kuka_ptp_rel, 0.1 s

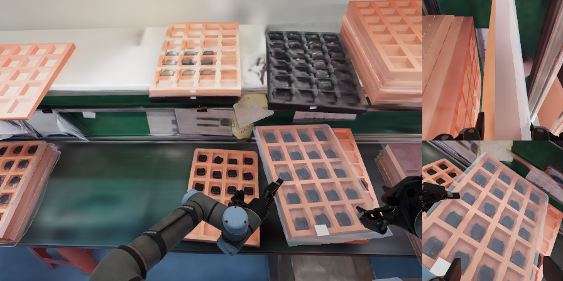R joints -87 -48 -115 -63 98 -34, 347 -381 478, 68 18 -71, 52 -80 30, 88. L joints -119 -104 -109 -148 -79 90, 520 -190 254, 77 -64 -2, 2 -1 100, 41. Camera -4 1 1138, 64 7 -76, 5 -100 -5

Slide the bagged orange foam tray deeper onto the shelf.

R: GRIP(87.3)
L: PTP_REL {A1 0.03, A2 2.13, A3 -0.98, A4 -1.20, A5 0.04, A6 0.00}
L: GRIP(2.1)
